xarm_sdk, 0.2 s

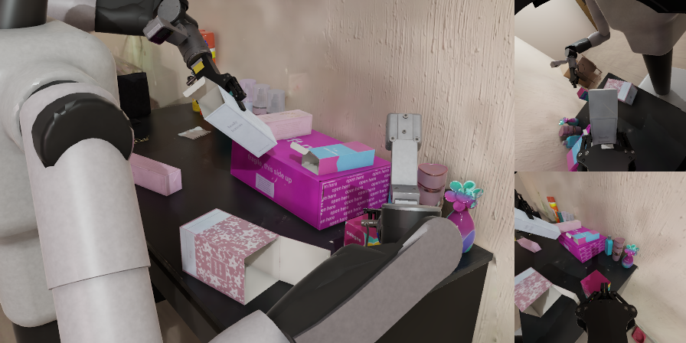R 441 -239 173, 65 64 -41, 70 -71 0, 0. L 387 147 244, -1 -81 -59, -62 47 -63, 49. Camera -118 -704 559, 51 76 -41, 83 -56 0
right.set_servo_cartesian([440.5, -238.9, 173.1, -179.3, -66.0, 44.0])
right.set_gripper_position(0)
left.set_servo_cartesian([386.8, 147.2, 244.0, -133.1, -30.2, -155.6])
left.set_gripper_position(595)

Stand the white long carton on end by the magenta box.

right.set_servo_cartesian([440.4, -238.7, 173.0, -179.1, -66.1, 43.7])
left.set_servo_cartesian([392.9, 148.2, 229.6, -132.6, -38.0, -150.3])
left.set_gripper_position(461)
